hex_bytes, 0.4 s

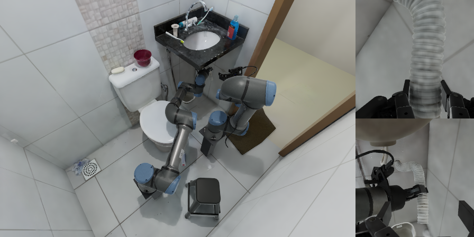R 361 890 1038, -38 29 88, 92 0 40, 87. L 277 1044 1254, 34 36 87, 76 -65 -3, 40. Camera 1570, -1 83 56, 100 1 0

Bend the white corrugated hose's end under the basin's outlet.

80080080080080080000E83F75F7F08017FF7C8FF9
